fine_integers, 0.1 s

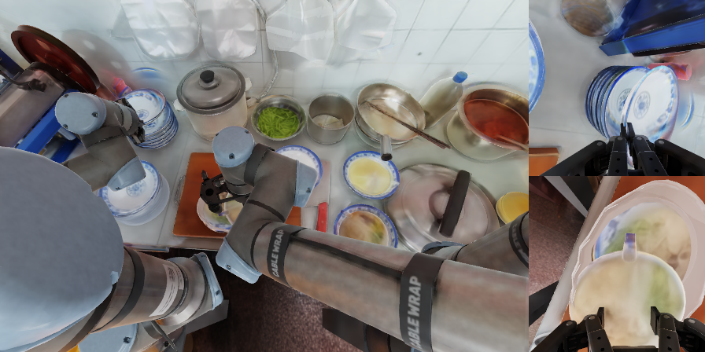R 307 88 86, 0 0 -100, 90 44 0, 54. L 521 442 175, 56 23 -79, 71 36 61, 5. Camera 73 0 744, 45 7 -89, 8 -100 -4
30722,8819,8611,-16630,-26647,-19,5440,52053,44171,17496,14151,22570,7324,528

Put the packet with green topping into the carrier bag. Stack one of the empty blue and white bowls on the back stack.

30708,8844,7012,-16961,-26438,-18,1364,52102,45546,15588,15408,21383,6975,0
